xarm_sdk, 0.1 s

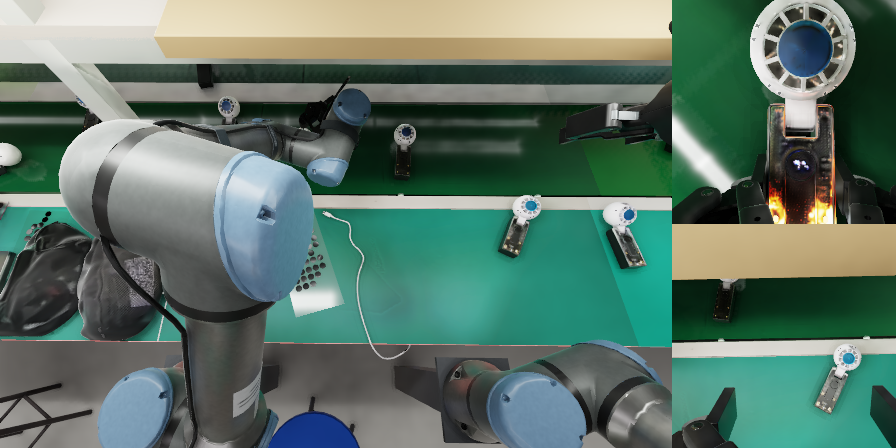R 370 -365 415, 45 0 -89, 0 -100 0, 88. L 621 52 12, 26 27 -93, 72 -70 0, 44. Camera 79 -2 764, 40 1 -92, 1 -100 0
right.set_servo_cartesian([369.9, -364.8, 414.7, 180.0, -26.8, -0.2])
right.set_gripper_position(850)
left.set_servo_cartesian([620.5, 51.8, 12.2, -179.8, -22.0, 45.6])
left.set_gripper_position(427)

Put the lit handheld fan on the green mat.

left.set_servo_cartesian([617.6, 61.1, 31.3, -179.9, -22.1, 43.9])
left.set_gripper_position(42)
